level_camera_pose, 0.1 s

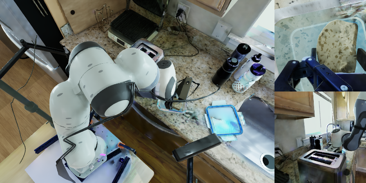R 206 969 406, 28 95 -16, -42 -3 -91, 71. Camera 984, -1 90 45, 100 1 0
R551742351528595484458497409071

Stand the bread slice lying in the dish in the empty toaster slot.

R552742352528595484458497409071
